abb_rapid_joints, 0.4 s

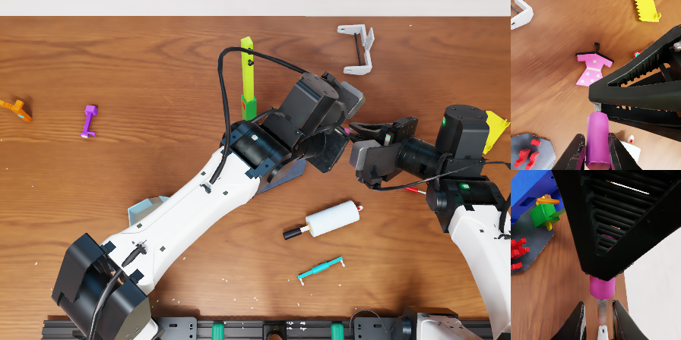R joints 0 74 44 -7 -46 -87, 347 -140 213, 58 70 -42, 64 -6 77, 15. L joints -44 98 84 -31 11 -6, 331 -103 234, 39 -60 -70, -72 -67 19, 13. Camera 29 36 909, 33 0 -94, 0 -100 0
T_ROB_R: MoveAbsJ [0.0,73.7,43.7,-6.8,-45.8,-86.7], vmax, fine, tool0;
T_ROB_R: g_MoveTo 15.2;
T_ROB_L: MoveAbsJ [-43.6,98.4,83.6,-31.0,10.9,-6.2], vmax, fine, tool0;
T_ROB_L: g_MoveTo 13.0;

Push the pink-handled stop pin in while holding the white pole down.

T_ROB_R: MoveAbsJ [-7.6,68.1,45.4,-19.5,-51.5,-94.0], vmax, fine, tool0;
T_ROB_R: g_MoveTo 14.5;
T_ROB_L: g_MoveTo 0.0;
